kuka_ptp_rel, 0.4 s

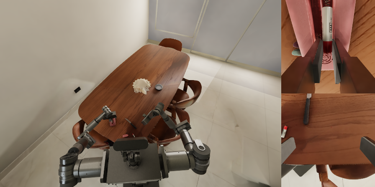R joints 149 -84 -123 -98 47 117 6, 430 -97 179, 26 29 -92, 74 -67 0, 79. L joints -123 -79 140 -93 -27 103 122, 533 290 41, 11 2 -99, -13 99 0, 9. Camera -106 -49 1295, 62 -2 -78, -6 -100 -3

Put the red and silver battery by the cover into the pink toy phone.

R: GRIP(80.0)
L: PTP_REL {A1 0.28, A2 0.13, A3 0.01, A4 -0.23, A5 0.12, A6 -0.09, A7 -0.03}
L: GRIP(3.4)
